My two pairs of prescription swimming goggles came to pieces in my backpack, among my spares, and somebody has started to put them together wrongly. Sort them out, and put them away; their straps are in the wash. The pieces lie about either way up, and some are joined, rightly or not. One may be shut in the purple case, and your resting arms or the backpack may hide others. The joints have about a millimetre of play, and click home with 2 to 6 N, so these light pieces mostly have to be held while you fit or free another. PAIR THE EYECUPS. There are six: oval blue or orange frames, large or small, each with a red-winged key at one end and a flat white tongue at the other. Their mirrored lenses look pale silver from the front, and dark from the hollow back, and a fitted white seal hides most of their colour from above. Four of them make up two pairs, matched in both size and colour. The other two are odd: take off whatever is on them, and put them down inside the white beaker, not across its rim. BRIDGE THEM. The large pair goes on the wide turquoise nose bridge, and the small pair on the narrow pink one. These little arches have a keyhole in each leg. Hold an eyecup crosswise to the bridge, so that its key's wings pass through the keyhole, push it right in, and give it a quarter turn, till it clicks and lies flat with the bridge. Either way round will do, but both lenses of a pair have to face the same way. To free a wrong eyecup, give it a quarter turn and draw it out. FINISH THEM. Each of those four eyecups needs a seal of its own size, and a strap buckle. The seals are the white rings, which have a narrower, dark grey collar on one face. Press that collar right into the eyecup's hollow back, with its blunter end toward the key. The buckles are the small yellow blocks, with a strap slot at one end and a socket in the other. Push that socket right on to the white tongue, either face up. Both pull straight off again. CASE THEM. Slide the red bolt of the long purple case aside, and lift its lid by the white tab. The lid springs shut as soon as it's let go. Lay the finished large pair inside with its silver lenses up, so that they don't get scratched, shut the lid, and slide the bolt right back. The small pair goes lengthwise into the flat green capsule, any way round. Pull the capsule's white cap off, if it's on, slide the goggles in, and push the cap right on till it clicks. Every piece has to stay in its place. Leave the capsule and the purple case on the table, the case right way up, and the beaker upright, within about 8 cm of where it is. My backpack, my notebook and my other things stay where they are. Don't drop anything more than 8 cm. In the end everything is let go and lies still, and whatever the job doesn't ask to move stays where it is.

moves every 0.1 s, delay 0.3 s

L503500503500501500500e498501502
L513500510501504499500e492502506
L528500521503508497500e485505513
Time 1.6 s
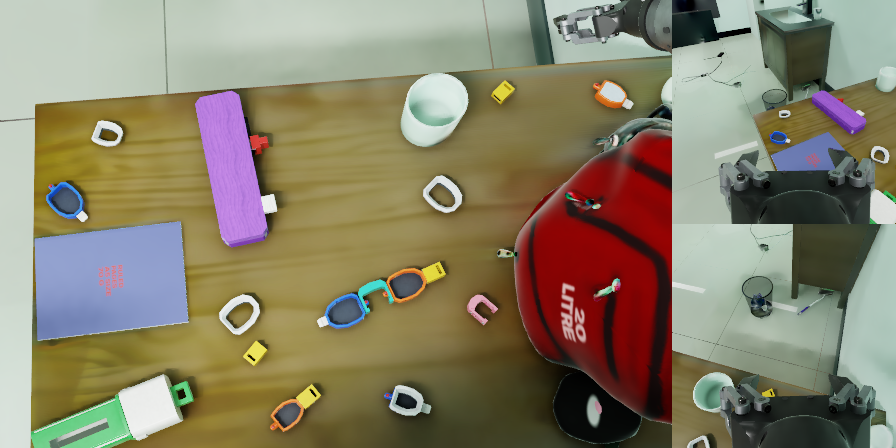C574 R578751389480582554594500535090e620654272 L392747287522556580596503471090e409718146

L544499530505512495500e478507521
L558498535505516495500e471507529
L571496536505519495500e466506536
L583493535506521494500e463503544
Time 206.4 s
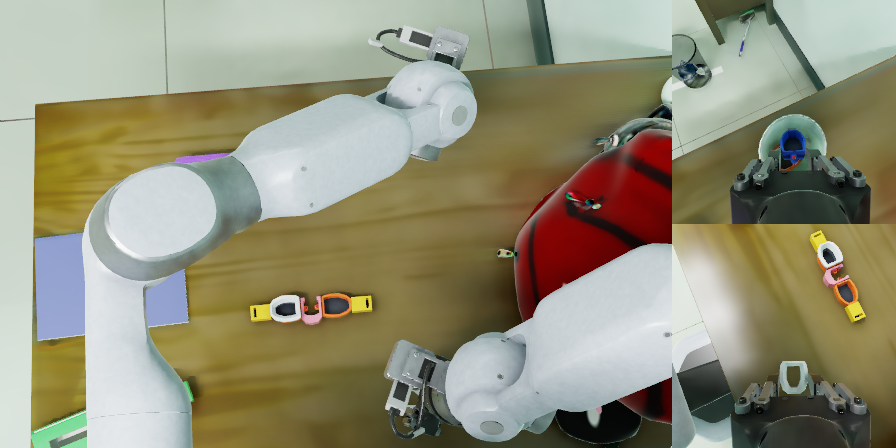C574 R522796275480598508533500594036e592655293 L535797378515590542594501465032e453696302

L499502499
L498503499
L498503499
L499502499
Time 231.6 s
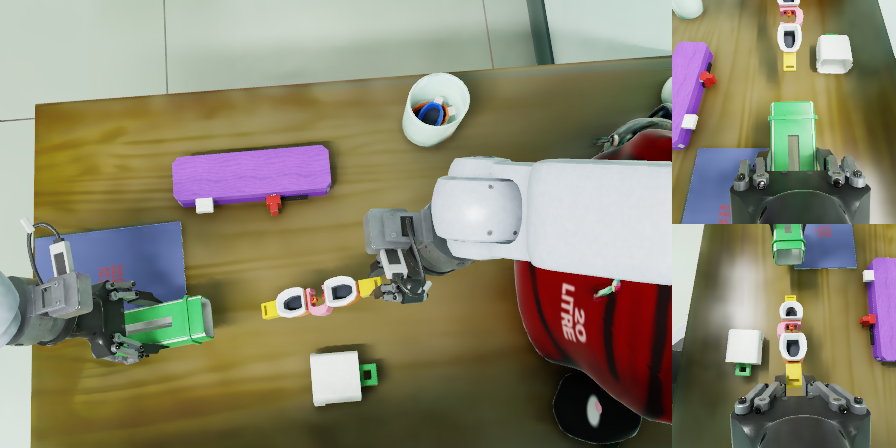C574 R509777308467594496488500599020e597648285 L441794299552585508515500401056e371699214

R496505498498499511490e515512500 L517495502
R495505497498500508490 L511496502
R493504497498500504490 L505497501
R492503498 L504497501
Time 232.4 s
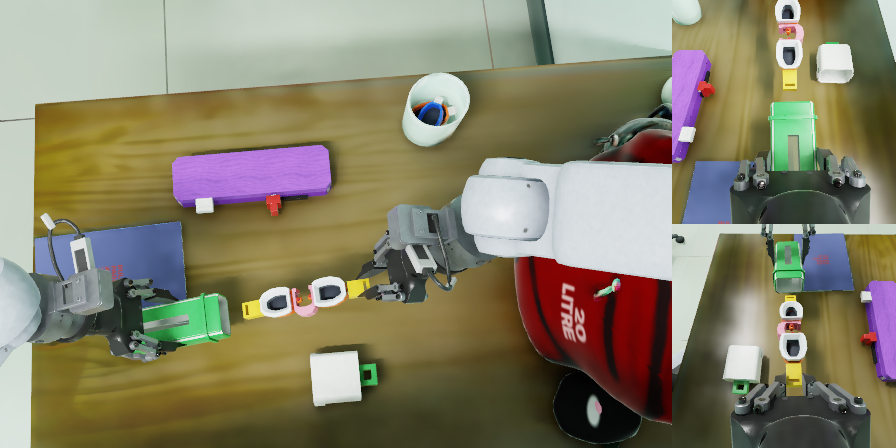C574 R505780308451587493487500599020e602653287 L447793299552585508515500401056e371701216

hold
hold
hold
hold
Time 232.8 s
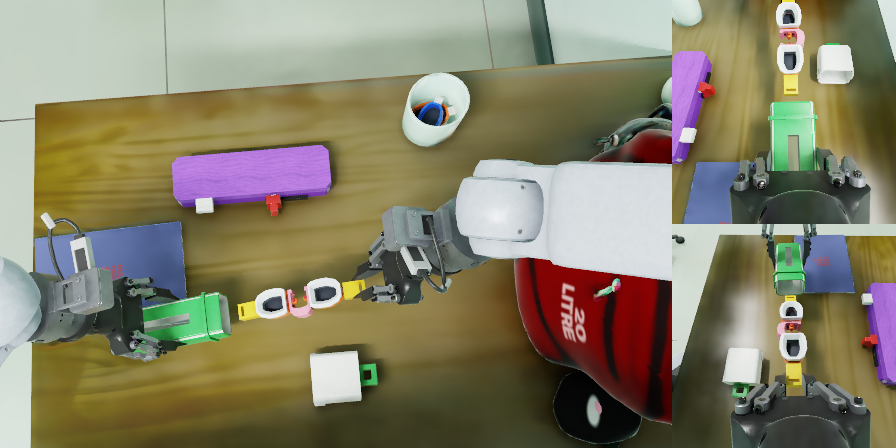C574 R504780307451587493486501599020e602654287 L448792300552585508515500401056e371701216

R498502500500500503490
R496503500500500504490
R496504500499501505490
R496504500499500505490
R496504500499500503490
R494503500
R490503499
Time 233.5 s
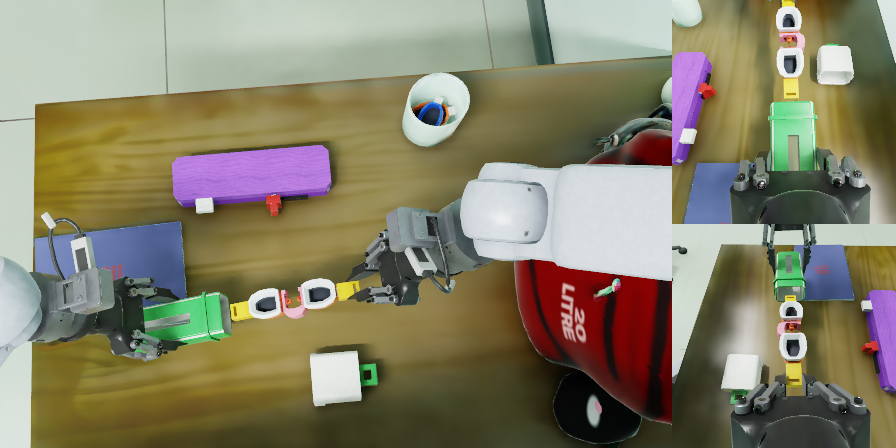C574 R502781307445583492486500599020e603656288 L448792300552585508515500401056e371701216

R487503499
R486503498
R485503498
R485503498
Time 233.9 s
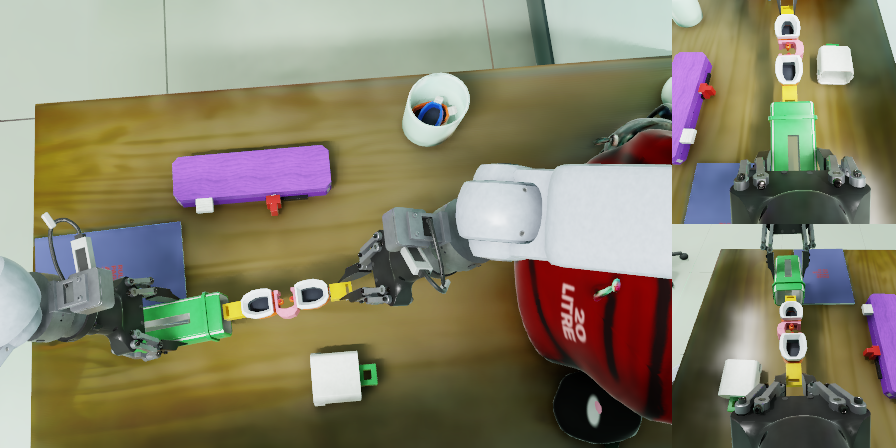C574 R499782307444583492487501599020e601658290 L448792300552585508515500401056e371701216

R486503498
R485503498
R485504498
R484504497
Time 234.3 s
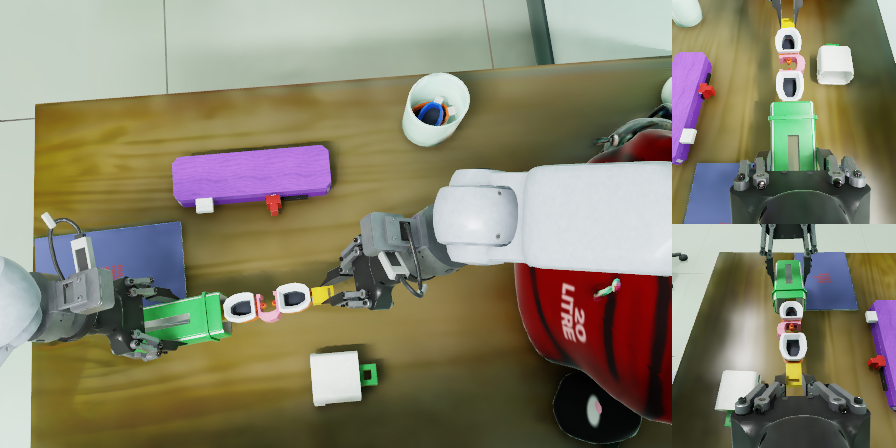C574 R493783306444583492487501599020e597660293 L448792300552585508515500401056e371701216

R483504498
R481503498
R480504498
R480504497
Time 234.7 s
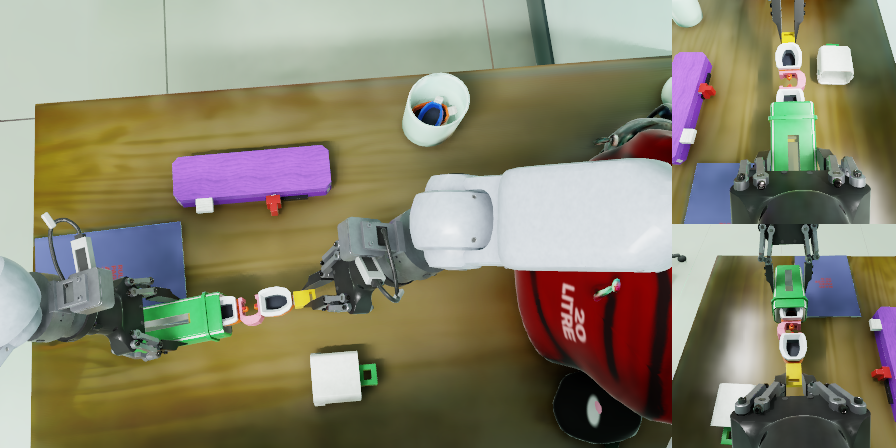C574 R487785305444583492487501599020e592661296 L448792300552585508515500401056e371701216

R481504497
R481504498
R481504498
R481504498e491514508
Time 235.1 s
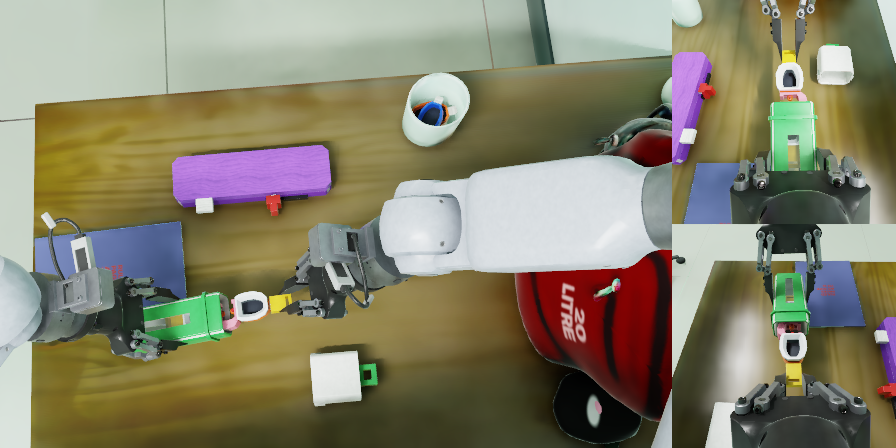C574 R479786304444583492487501599020e586664300 L448792300552585508515500401056e371701216

R481503498e493516508
R483502498
R487502498
R494501499
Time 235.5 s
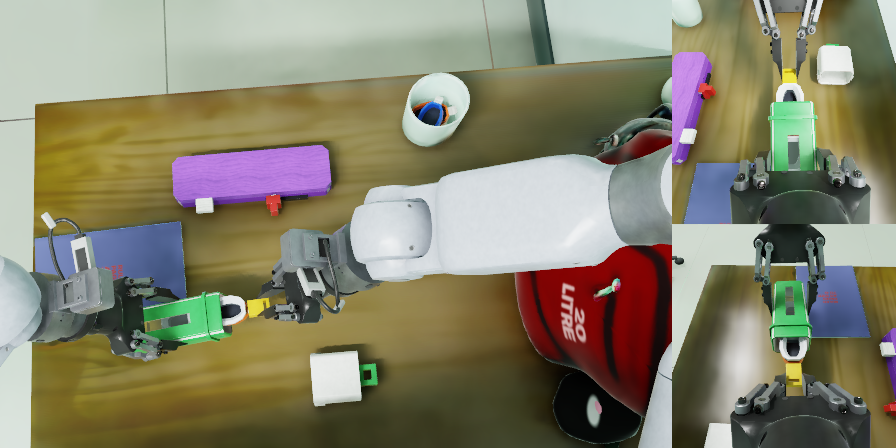C574 R472788303445583492487501599020e581667302 L448792300552585508515500401056e371701216

R498500500e503506501
Re504505501
hold
hold
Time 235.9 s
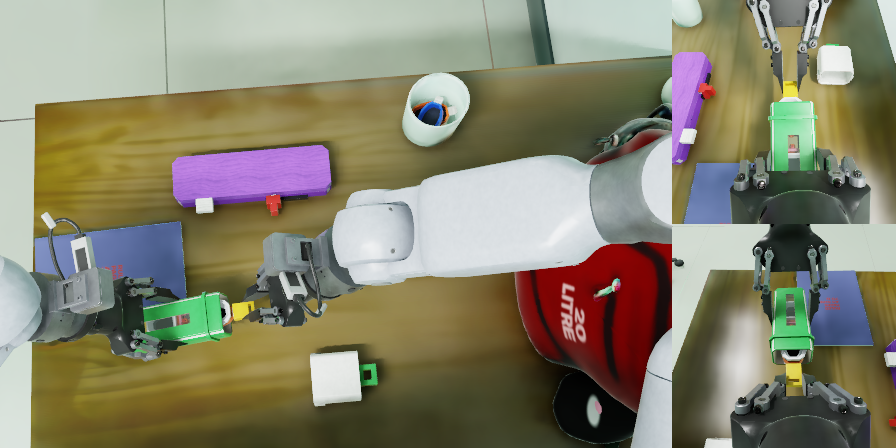C574 R468789303445583492486501599020e579669304 L448792300552585508515500401056e371701216

hold
R499500500500500500514
R499500500500500500510
R500500500500500500508
